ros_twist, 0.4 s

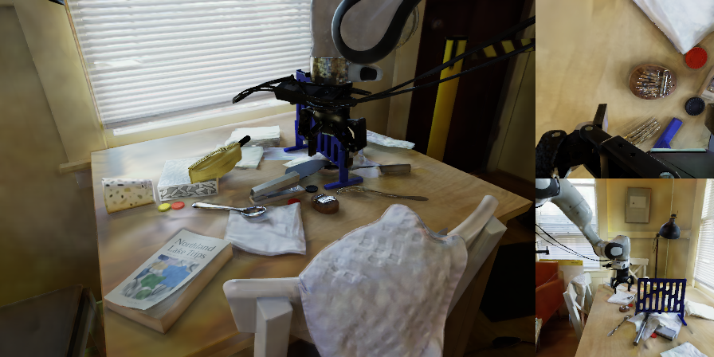R 558 186 124, -1 1 -100, 100 1 -1, 85. Camera 168 737 445, 64 -60 -47, -70 -71 -5

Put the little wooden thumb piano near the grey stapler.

twist: {linear: {x: -0.001, y: 0.000, z: 0.000}, angular: {x: 0.00, y: 0.00, z: 0.00}}
gripper: {position: 0.085}
